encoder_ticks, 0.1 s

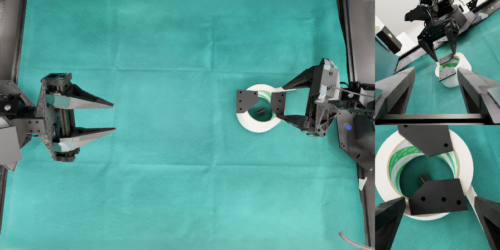R joints -15 -27 81 0 -10 0, 55 -230 64, 16 69 -70, 97 -23 0, 69. L joints -16 -30 73 -23 -45 51, -32 142 243, 0 -100 0, -83 0 -56, 40. Camera -156 11 814, 20 -2 -98, 2 -100 2
1875,1746,2968,2052,1939,2047,69,1862,1705,2877,1782,1535,2625,40

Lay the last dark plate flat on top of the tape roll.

1878,1754,2960,2062,1946,2034,71,1862,1705,2877,1782,1535,2625,40
